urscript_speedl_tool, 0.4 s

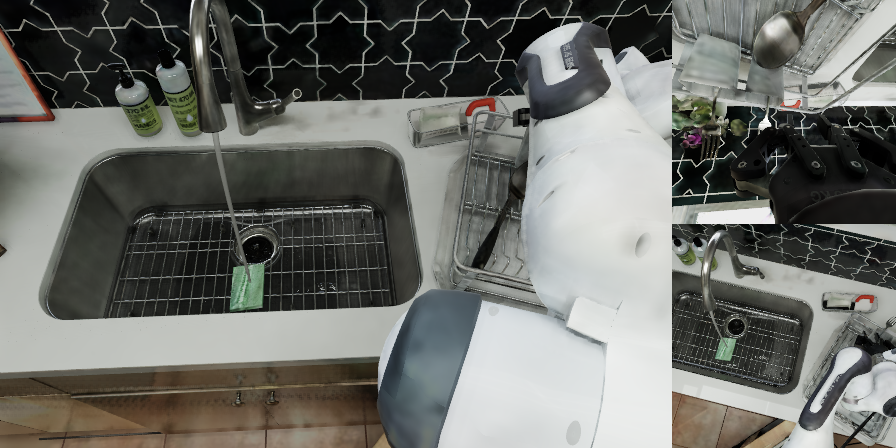R 356 558 585, -10 75 66, -99 -4 -10, 43. Camera 993, 0 84 54, 100 0 0

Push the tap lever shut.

speedl(in_tool([-0.030, 0.103, 0.043, -0.08, 0.07, -0.13]), a=5)
rq_move(133)
